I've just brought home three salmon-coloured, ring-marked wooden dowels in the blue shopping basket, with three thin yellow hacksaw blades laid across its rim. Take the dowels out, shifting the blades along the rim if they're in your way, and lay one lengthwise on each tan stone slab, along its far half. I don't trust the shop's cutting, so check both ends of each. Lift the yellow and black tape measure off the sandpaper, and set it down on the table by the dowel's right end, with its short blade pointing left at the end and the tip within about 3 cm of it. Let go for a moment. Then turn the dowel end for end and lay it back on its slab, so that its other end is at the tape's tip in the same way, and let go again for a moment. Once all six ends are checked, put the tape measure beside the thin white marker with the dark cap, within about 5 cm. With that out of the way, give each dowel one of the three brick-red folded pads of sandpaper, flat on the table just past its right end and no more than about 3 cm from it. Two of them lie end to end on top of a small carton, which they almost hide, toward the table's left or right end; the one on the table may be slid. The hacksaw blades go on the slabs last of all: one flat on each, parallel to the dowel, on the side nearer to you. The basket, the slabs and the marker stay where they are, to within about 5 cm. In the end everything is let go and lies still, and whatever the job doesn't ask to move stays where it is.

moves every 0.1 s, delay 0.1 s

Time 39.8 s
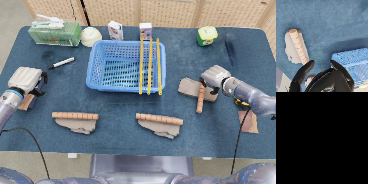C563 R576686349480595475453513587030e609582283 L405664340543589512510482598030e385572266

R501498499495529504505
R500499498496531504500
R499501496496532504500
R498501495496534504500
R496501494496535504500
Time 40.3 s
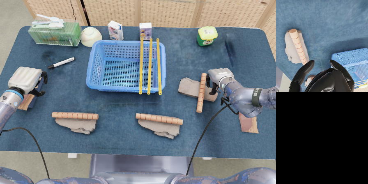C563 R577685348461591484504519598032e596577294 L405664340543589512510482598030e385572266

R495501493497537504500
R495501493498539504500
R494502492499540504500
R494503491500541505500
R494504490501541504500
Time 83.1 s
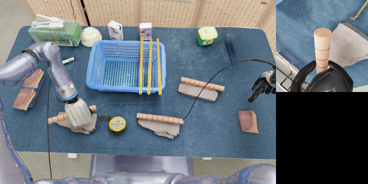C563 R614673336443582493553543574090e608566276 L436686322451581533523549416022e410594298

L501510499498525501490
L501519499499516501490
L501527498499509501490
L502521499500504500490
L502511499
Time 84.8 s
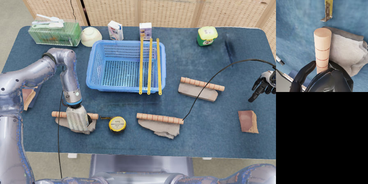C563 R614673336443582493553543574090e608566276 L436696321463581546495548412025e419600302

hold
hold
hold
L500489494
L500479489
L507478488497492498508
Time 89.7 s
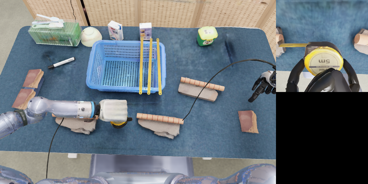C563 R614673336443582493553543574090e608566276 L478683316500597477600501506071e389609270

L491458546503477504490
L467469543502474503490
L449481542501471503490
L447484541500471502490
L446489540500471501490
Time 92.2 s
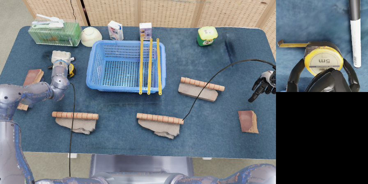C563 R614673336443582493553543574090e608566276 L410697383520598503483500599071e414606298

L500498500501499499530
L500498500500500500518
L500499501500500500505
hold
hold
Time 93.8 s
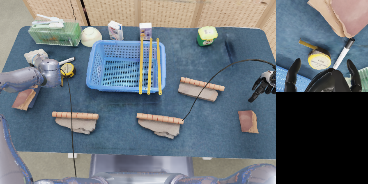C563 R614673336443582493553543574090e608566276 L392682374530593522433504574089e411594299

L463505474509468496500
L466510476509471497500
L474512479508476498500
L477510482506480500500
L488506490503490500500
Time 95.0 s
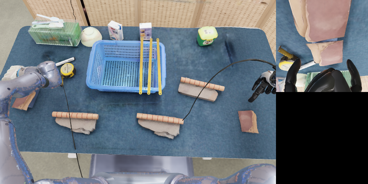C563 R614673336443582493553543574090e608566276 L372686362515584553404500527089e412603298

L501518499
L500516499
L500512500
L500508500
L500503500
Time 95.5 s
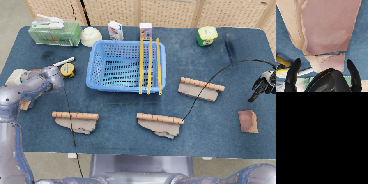C563 R614673336443582493553543574090e608566276 L372693362515584553404500526090e415608298

hold
hold
hold
L500500501499500500480
L500500501499500500480
L501500501501500500472
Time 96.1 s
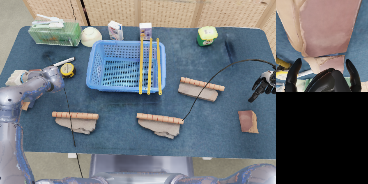C563 R614673336443582493553543574090e608566276 L372693362514584552404500527081e415609298

L502501500500500499483
L500500499499500500485
L499500499500499500485
L500500499500500500485
hold
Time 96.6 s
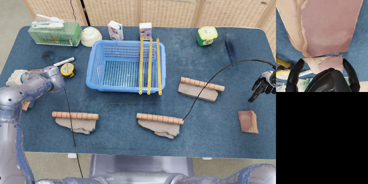C563 R614673336443582493553543574090e608566276 L372693362515584552404500527075e415609298

hold
hold
hold
L500490500
L500480500
L506480497501505499490
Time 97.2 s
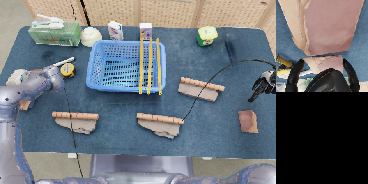C563 R614673336443582493553543574091e608566276 L373691362515584552404501527075e413607297

L515485493501509498490
L526492484499516498490
L533493481499521498490
L543497474498526497490
L550497472498529496490
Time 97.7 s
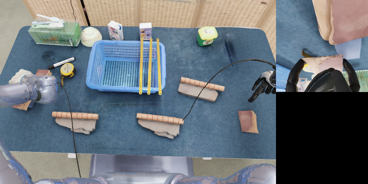C563 R614673336443582493553543574091e608566276 L385686356531583546414504550075e402596292

L554499469498530496490
L555500469499530497490
L556503469499528498490
L556503469499527498490
L557503471500526499490
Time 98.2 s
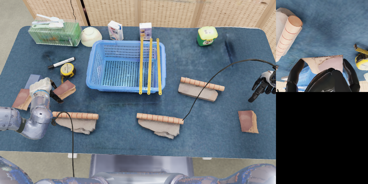C563 R614673336443582493553543574091e608566276 L413686341554581522450509586075e394592284

L557503471501525499490
L559503472501523499490
L559502473502522500490
L564499479502522500490
L566496484501522500490
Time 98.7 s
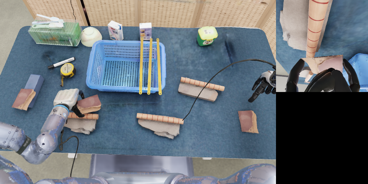C563 R614673336443582493553543574091e608566276 L441687327558581500490507599075e395598285

L560498488502523500490
L552501490502524501490
L526518491502521502490
L505530493502518502490
L493536494500510503490
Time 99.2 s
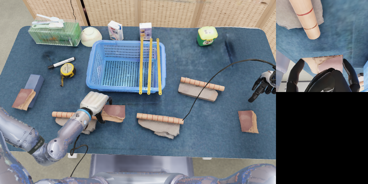C563 R614673336443582493553543574091e608566276 L464689322553583482528503596075e402603291

L497531497500504501490
L501520499
L500511498
L501503500
L501501499
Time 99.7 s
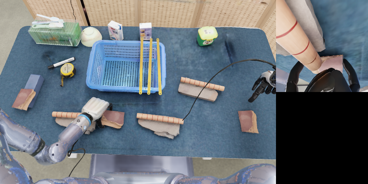C563 R614673336443582493553543574091e608566276 L462700321551583479534503594075e402608289

hold
hold
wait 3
L501500500500500500526
L500499500500500500526
L500499500500500500516
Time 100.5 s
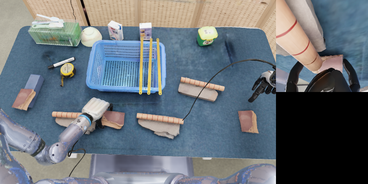C563 R614673336443582493553543574091e608566276 L463700320551583479534503594082e402609289

L500499501500500500505
hold
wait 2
L500488501
L500476501
L482473505500493501500
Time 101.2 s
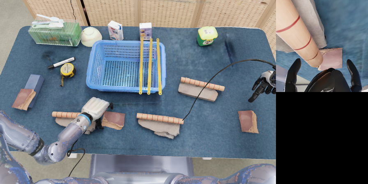C563 R614673336443582493553543574091e608566276 L463697320551583478534504594089e401606289

L465477507499485501500
L446483511498478502500
L439486513497474502500
L434487516497471503500
L436487517498471502500
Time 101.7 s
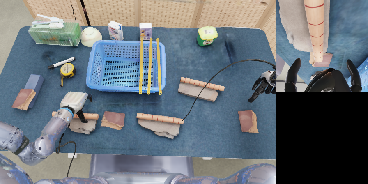C563 R614673336443582493553543574091e608566276 L441688325554584492502508600089e396595286

L437487519499470503500
L436488519498468504500
L437487520499466504500
L437487521501466504500
L437491520501464506500
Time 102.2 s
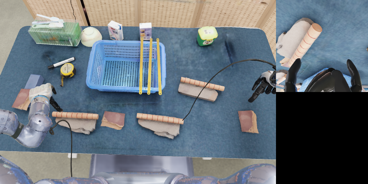C563 R614673336443582493553543574091e608566276 L408683334546587518447511584089e395587286

L437495519500462506500
L445503517499464505500
L449509516499467505500
L460511513499473504500
L469509510500478503500
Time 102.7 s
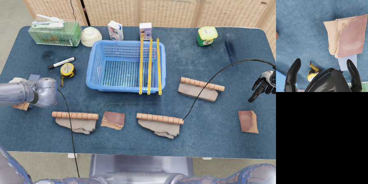C563 R614673336443582493553543574091e608566276 L379683342519591536408504538089e402591293

L479507507500485501500
L484505505500489501500
L492503503500494501500
L499502501
L502502500
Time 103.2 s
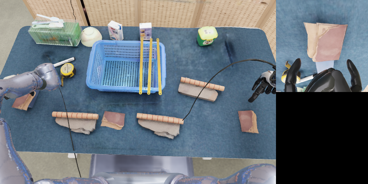C563 R614673336443582493553543574091e608566276 L370686345508592538402501518089e409599297

hold
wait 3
L500507500
L501514500
L501518499
L500517499
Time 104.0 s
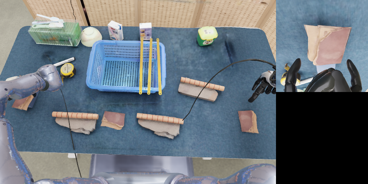C563 R614673336443582493553543574091e608566276 L370689346508592539402501518089e410602297

L499512499
L499508499
L499503499
L499501499
hold
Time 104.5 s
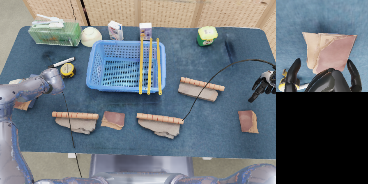C563 R614673336443582493553543574091e608566276 L371693346508592539402501518090e412606297

hold
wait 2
L499500499500500500480
L499500499500500500480
L499500500500500500472
L499499501500500500483
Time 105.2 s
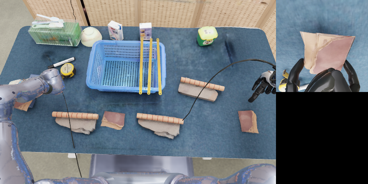C563 R614673336443582493553543573091e608566276 L371694345508592538402501518075e412606297

L499499501500500500485
L500500501500500500485
L500500500500500500485
hold
hold
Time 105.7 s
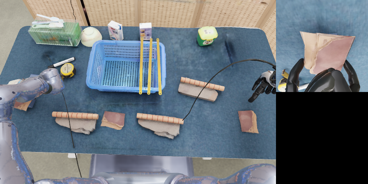C563 R614673336443582493553543573091e608566276 L370694345508592538402501518075e412605297

hold
hold
L500490500
L501481500
L514478498500506499490
L529481496500511498490
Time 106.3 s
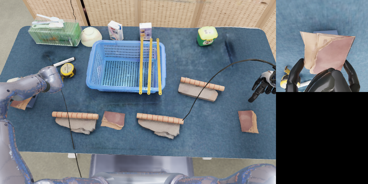C563 R614673336443582493553543573091e608566276 L371689345509592538402501520075e410602297

L546484492498518497490
L557483490498523497490
L563484489498525497490
L564484489498526497490
L565485490497526497490
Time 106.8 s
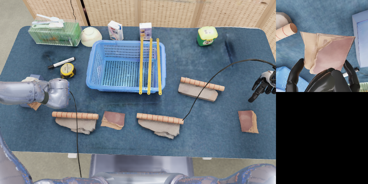C563 R614673336443582493553543573091e608566276 L397681341526592530415507552075e406590296

L565485490497526498490
L565485491498526498490
L566486491497526498490
L567488491497526498490
L568489491497526497490
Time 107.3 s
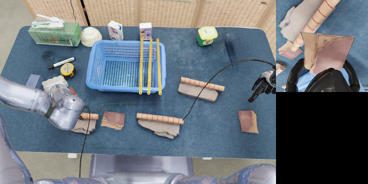C563 R614673336443582493553543573091e608566276 L429674335538592510446513583075e412585300

L568490490497527498490
L568490491497527498490
L570492491497527498490
L569493491497527498490
L570494490497528499490
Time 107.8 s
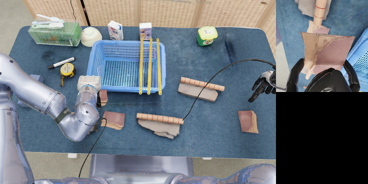C563 R614673336443582493553543573091e608566276 L463669330540591486490519598075e425582305

L569494491497528499490
L569495491497528498490
L569495490498528498490
L569496489498528499490
L569497489498528499490
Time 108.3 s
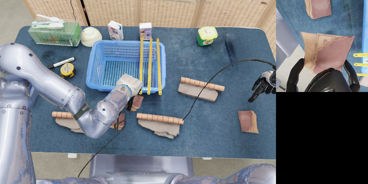C563 R614673336443582493553543574091e608566276 L496667325527590465538524589075e438579307

L569499488499528498490
L569501486500528498490
L569504484500529498490
L568505483500529497490
L565514482501529496490
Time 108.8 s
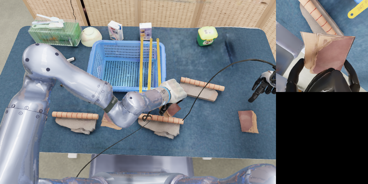C563 R614673336443582493553543573091e608566276 L530667318507589456578523559075e452580307

L563522481502530495490
L549539481503530493490
L538551482503529490490
L521557485500522492490
L514553487499516494490
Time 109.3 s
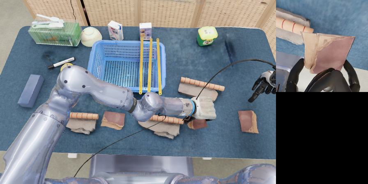C563 R614673336443582493553543573091e608566276 L556683310496592461599510513075e461597304

L508542493499509496490
L504534494499504498490
L502520497
L501511497
L501504499
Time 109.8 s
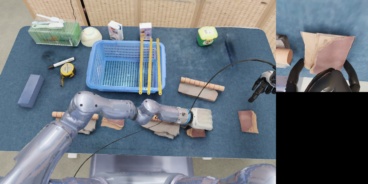C563 R614673336443582493553543573091e608566276 L558700307496592461600505501075e463615298

hold
hold
hold
L500499499500500500526
L500499499500500500526
